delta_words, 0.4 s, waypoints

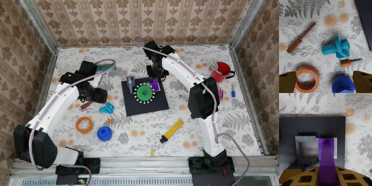R 65 845 584, -4 97 25, 98 0 18, 15. L -226 801 440, 4 96 27, 98 1 -19, 67. Camera 965, -2 87 50, 100 2 0

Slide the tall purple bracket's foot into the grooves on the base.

R left 3 down 6 near 1 tipaway 0 close 15 L right 0 tipaway 0
